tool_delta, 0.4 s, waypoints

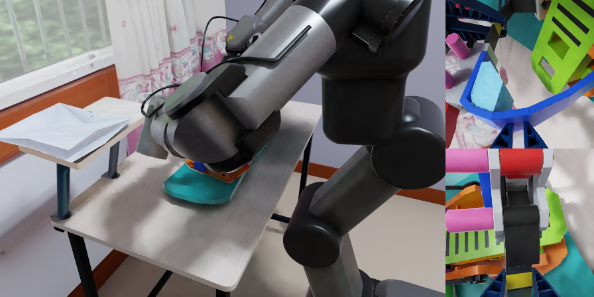R -15 508 1003, -26 75 -61, -67 31 67, 19. L -101 472 906, 13 50 85, -9 86 -49, 8. Camera 601, 0 50 87, 100 0 0

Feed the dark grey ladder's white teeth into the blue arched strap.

R508500501500500500493 L500500501500500499499
